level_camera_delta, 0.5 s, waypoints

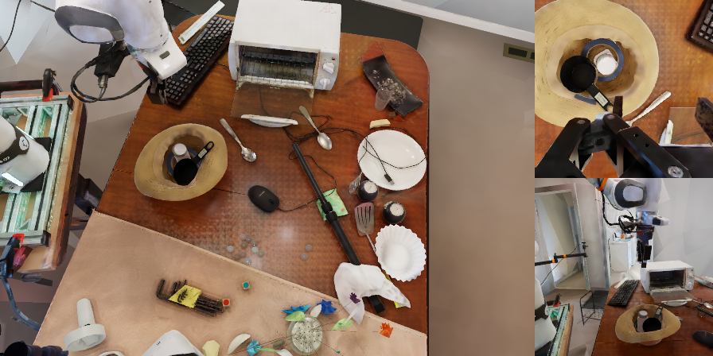R -251 734 595, -8 99 14, 7 -13 99, 69. Camera 1078, 0 90 43, 100 0 0

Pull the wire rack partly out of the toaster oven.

R545539547506504495489
